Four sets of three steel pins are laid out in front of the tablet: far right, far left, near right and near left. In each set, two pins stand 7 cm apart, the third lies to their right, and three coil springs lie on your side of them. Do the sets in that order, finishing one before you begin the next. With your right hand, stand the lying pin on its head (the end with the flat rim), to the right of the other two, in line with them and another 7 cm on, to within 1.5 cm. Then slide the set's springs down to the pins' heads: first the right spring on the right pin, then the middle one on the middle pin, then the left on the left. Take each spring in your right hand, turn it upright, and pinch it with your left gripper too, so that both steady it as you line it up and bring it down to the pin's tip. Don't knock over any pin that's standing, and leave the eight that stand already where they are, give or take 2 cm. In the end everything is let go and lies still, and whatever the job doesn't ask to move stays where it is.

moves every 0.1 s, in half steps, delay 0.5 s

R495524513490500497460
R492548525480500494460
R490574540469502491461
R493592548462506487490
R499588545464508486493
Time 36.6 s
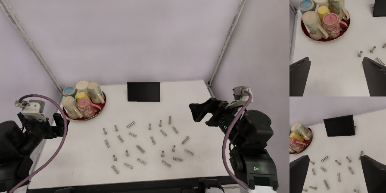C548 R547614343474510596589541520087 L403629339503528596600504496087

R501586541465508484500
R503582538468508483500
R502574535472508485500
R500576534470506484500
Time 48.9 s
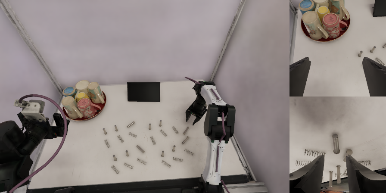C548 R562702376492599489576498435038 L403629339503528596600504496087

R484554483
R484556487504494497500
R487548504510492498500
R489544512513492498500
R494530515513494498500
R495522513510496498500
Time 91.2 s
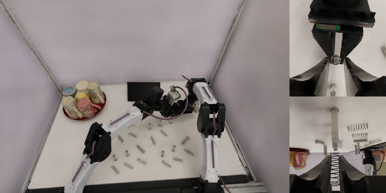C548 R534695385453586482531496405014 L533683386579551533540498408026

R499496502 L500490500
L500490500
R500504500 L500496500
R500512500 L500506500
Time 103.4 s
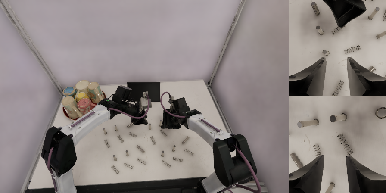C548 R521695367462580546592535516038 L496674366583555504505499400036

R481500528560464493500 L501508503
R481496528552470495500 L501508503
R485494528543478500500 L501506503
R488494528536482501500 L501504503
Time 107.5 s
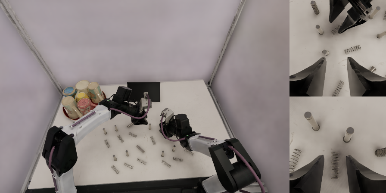C548 R518704368445553565577502564038 L496675366583556504505498400036

R495504509508496502500
R497504505506498501492
R499506502505498498492
R500508500504498497489
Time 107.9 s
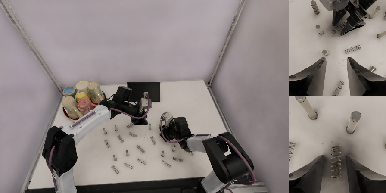C548 R518711367445555563577504564038 L496675366583556504505498400036

R501508498501498498494
R499508497501498498491
R500508496499498497494
R500508496
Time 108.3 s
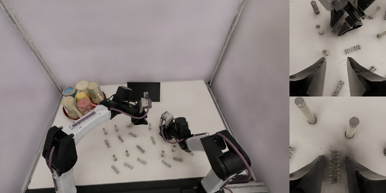C548 R517711369443552564576503565034 L496675366583556504505498400036

R500508496
R500508496
R500508496
R500508496498500499480
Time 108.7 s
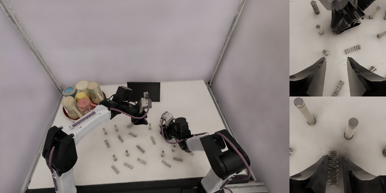C548 R517711369443551565576502565023 L496675366583556504505498400036

R500508496498500499480
R501508494498500499487
R501508494496500498487
R501508494496500498487
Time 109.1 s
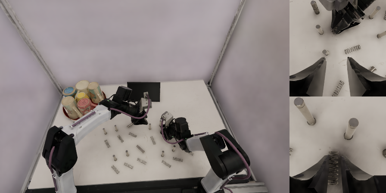C548 R517711369443551565576501565021 L496675366583556504505498400036

R502482479494504499490
R503456463491506500490
R506452463491506500490
R505428464486516506490
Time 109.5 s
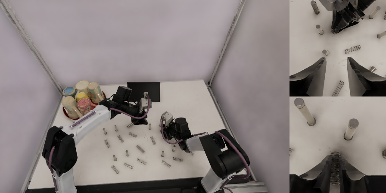C548 R517711369443550565576501566014 L496675366583556504505498400036

R504410475482528513490
R504410484473538517490
R501402498472544519490
R501412512471548521490
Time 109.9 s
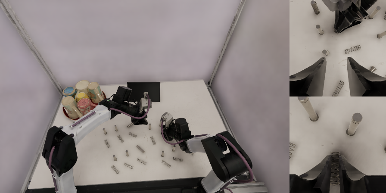C548 R518711366444554563575502566014 L496675366583556504505498400036

R503430511467548519490
R502438513467548519490
R502436517469548520490
R499436524471548521490
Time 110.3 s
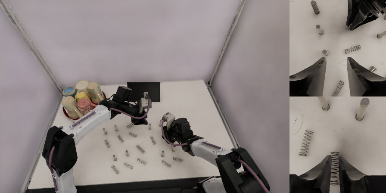C548 R518704359447560560580512558014 L496675366583556504505498400036

R499444524471548521490
R499452524469548520490
R501454528469550520490
R503454533469550520490
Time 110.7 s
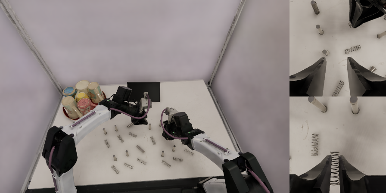C548 R519698358455569557589527538014 L496675366583556504505498400036

R504454536470552518490
R504456536470550518490
R503456533470550518490
R504458536472550519490
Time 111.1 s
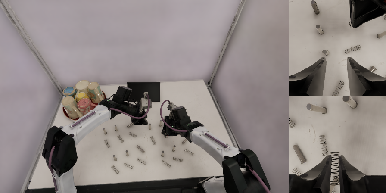C548 R518695358460576551591538515014 L496675366583556504505498400036

R502460535472550519490
R502462535472548519490
R499462536469548520490
R498462535471546521490
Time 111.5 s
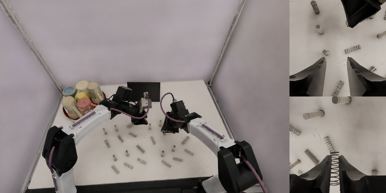C548 R518693360465583544590543491014 L496675366583556504505498400036

R496462534470546523490
R495464531468546522490
R494464533468546522490
R494466533468546522490
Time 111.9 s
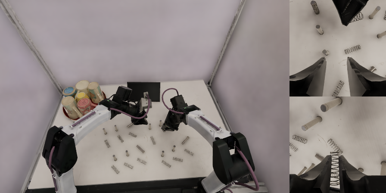C548 R519692363469589534582543461014 L496675366583556504505498400036

R494468533468546522490
R495468531467546521490
R496468534467546519490
R496470534467546519490
